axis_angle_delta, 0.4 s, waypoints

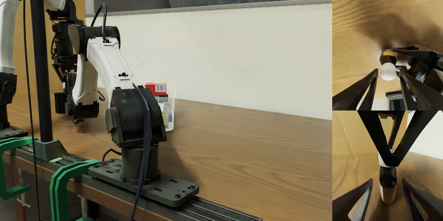R 300 345 52, 45 89 -7, 89 -45 0, 61. L 306 357 112, 1 0 -100, -28 -96 -1, 41. Camera -391 -601 271, 78 59 -22, 60 -80 0

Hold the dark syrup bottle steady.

right position: 0.0 0.1 -0.6; rotation: -0.89 0.45 0.01 1.1; gripper: 6.0
left position: 0.0 0.0 0.0; rotation: 0.01 0.00 -1.00 0.1; gripper: 4.2
